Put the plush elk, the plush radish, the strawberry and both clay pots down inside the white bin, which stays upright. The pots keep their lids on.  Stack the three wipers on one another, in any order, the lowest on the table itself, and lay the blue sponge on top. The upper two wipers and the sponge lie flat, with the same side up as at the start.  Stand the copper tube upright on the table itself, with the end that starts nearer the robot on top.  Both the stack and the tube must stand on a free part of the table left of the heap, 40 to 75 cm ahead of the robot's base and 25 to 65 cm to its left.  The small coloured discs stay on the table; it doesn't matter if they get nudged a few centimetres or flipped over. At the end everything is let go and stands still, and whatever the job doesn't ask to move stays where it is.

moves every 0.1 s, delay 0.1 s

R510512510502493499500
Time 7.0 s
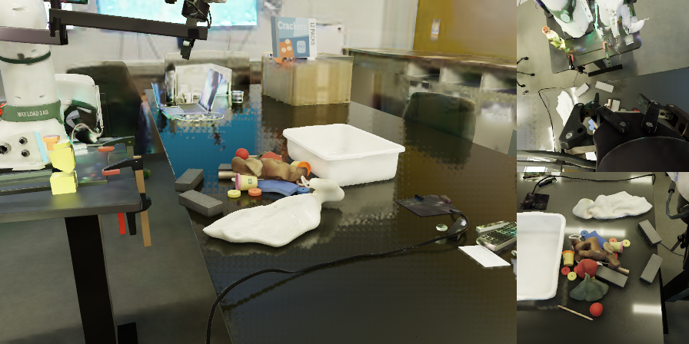C520 R447533573474595480489518598087e377422519

R520524520504486498500
R530538530506480497500
R536548536507476497500
R540554541507474498494
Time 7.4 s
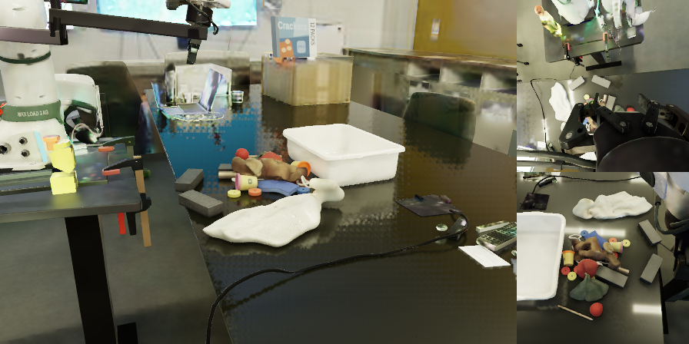C520 R452539578480596482478514597087e382423521

R543557543508472498494
R546558545509472498493
R547559545509471497500
R548559546509471497500
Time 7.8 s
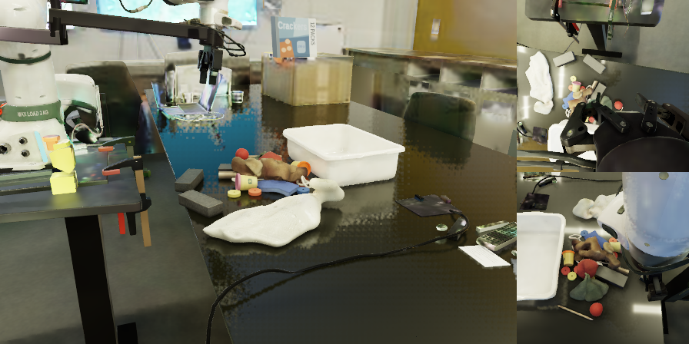C520 R464556589489598486453508588080e396429528

R548559546509471497500
R547559547509471497495
R548559547509471496495
R546556544508473496494
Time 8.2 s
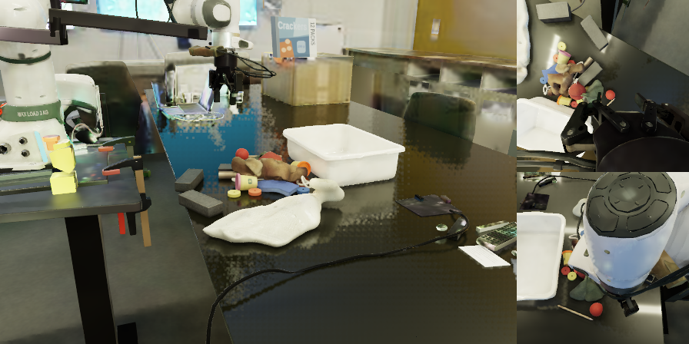C520 R476573601496600493430502572076e412440534

R544553542507475496500
R534538531505482498500
R524525521502488499500
R516511513501493499500
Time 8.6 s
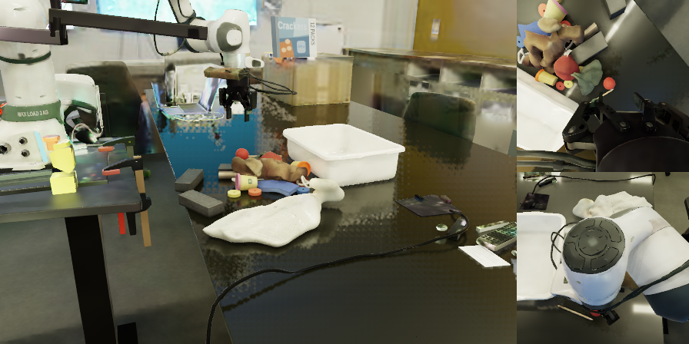C520 R486588610499600500417499555072e423452538

R511502508500496499500
R508498506500497499500
R506498504
R504499503
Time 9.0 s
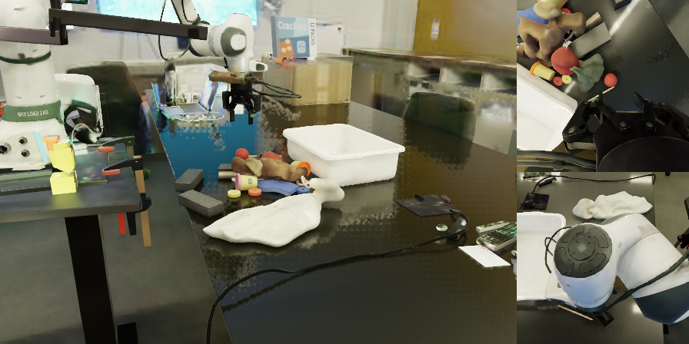C520 R488590612499600501415499553072e425455539

R503500502
R503500501
R502501500
R502501499
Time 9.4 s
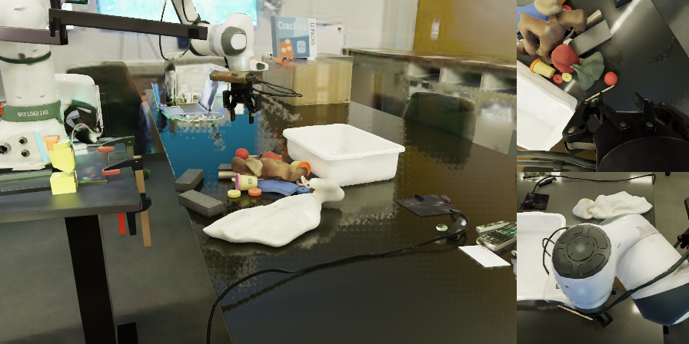C520 R489589613500600501414499551072e425455539

R501501498
R501500498
hold
hold
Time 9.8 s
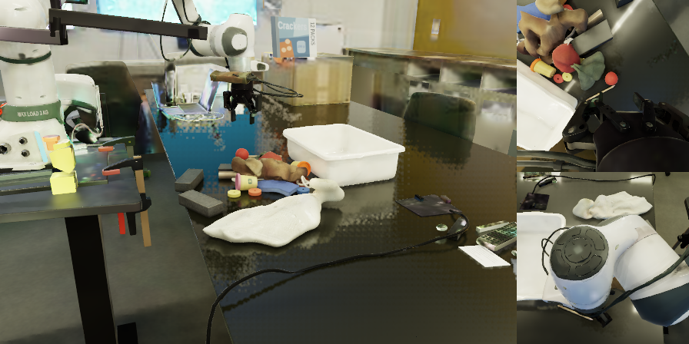C520 R489590613500600500414499551072e426456540

hold
hold
R501516497501493499500
R503532495502485498500
R503550493503480498494
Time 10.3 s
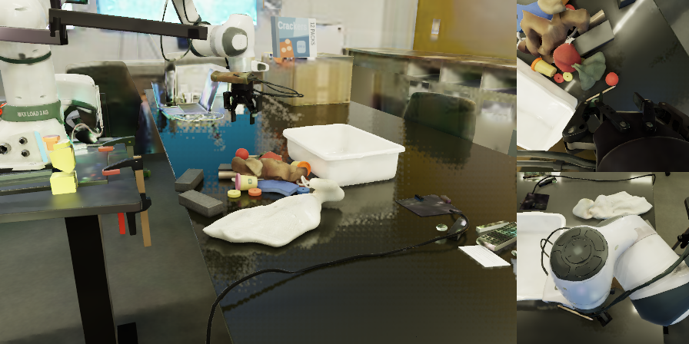C520 R489591612500600500412500548072e426457540

R502563494503479498494
R501561498503487499495
R501554504503494499500
R503540509503499499500
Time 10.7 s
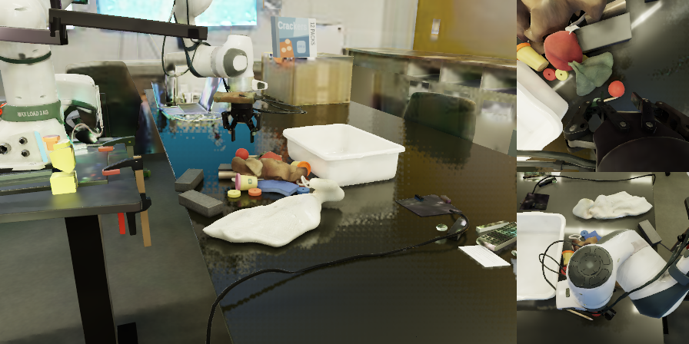C520 R489607609501600499405501531065e431465541

R503530511503501498500
R504521511503501498500
R503515509502502498500
R500507504502501500500
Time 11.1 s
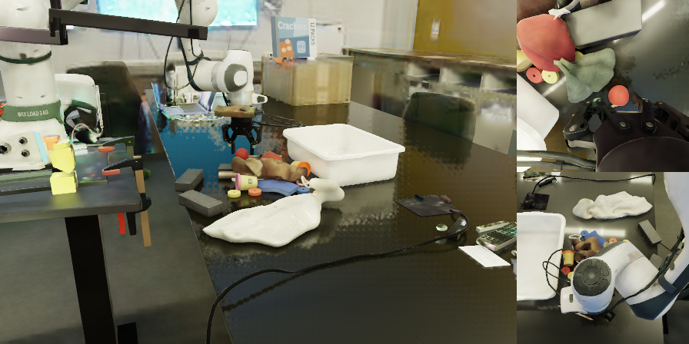C520 R489617610501600499405501530065e433472544

R497501500501501501500
R497499500
R498498500
R498498500
R498498500
R498498500
R498498500
R498498500
R497498500
R497498501
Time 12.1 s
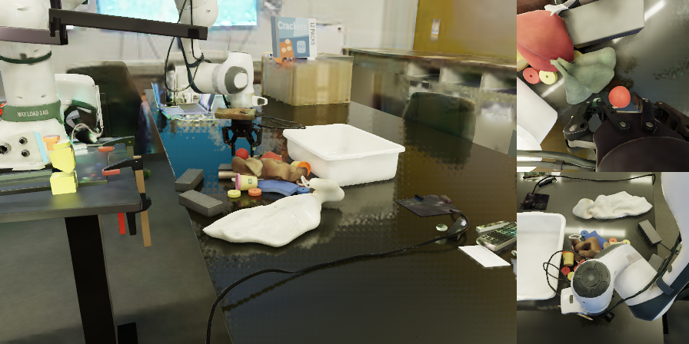C520 R489618610501600499405501530065e434473544

R497499500
R497499500
R497499499
R498499500
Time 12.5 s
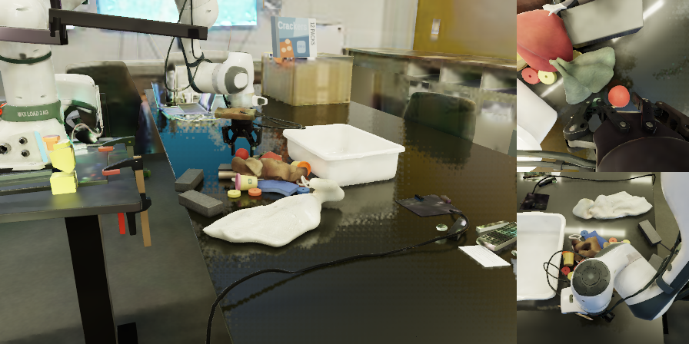C520 R488618610500600500405500530065e434473544

hold
hold
hold
hold
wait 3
